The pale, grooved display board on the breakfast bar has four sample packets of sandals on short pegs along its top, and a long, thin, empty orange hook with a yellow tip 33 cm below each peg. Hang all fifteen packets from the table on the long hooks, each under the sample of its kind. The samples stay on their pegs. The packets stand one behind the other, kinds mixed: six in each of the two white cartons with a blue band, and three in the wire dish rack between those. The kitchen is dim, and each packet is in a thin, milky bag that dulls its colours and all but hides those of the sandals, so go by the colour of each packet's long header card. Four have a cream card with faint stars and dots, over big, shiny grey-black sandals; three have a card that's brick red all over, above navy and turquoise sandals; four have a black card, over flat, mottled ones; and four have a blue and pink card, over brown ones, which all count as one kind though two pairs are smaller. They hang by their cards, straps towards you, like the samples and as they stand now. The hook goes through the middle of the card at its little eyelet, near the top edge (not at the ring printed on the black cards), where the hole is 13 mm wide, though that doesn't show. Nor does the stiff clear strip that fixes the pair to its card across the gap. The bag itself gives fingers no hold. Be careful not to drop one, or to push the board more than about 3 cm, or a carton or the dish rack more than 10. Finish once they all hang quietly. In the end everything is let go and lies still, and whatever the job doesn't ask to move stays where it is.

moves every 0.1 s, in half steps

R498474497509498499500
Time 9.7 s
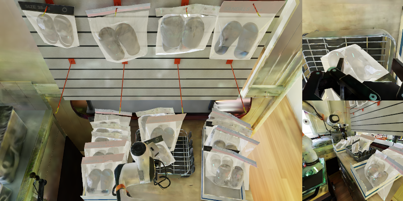C554 R499816365512598514401510513084e498721239

R496448490519498500500
R494404483533496500500
R491372470545494500500
R488354458552492500500
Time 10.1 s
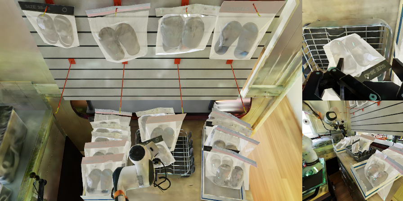C554 R499803366512595528401509513084e498724229

R488350451555492501500
R489352448555492501500
R490356450555490501500
R490360454555490501500
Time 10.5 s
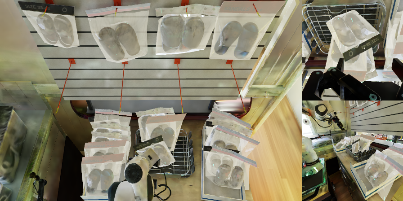C554 R497779362512584553401506513084e498733208

R491362459555490501500
R490362466554488499500
R490362469554488499500
R491362475553488498500
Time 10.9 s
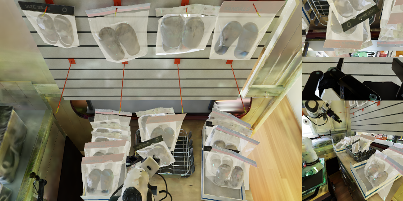C554 R495757358510566574401502511084e498744195

R492364476551490499500
R493364481551490499500
R493362485550490497500
R494362490552490496500
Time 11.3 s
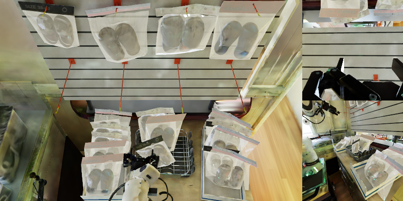C554 R493735356507544590400499508084e498750190

R494362494552490496500
R495360496551492494500
R496358498551492494500
R497354499550494493500
